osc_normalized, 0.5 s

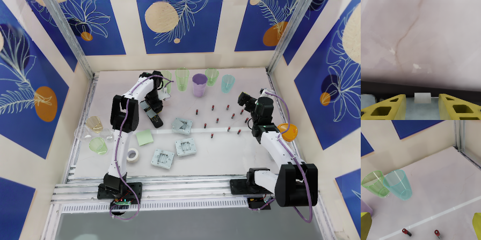R 367 -337 205, 93 -17 -34, -27 -92 -29, 93. L 438 157 34, 0 1 -100, -79 -61 0, 29. Camera -203 24 971, 52 -1 -86, -3 -100 -1

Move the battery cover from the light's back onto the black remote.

[0.000, 0.000, 0.000, 0.000, 0.000, 0.000, -1.00, -0.057, -0.060, 0.229, -0.001, -0.010, 0.009, 0.35]
